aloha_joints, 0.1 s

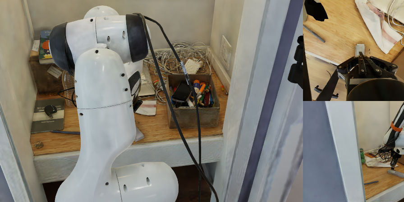R joints 12 30 -12 -121 27 157 127, 607 -11 50, 15 8 -99, 51 -86 0, 0. Camera -445 -40 961, 78 -5 -62, -7 -100 0
[0.202, 0.526, -0.215, -2.119, 0.473, 2.734, 2.214, 0.00]

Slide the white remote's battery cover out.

[0.177, 0.579, -0.193, -2.093, 0.510, 2.763, 2.219, 0.00]
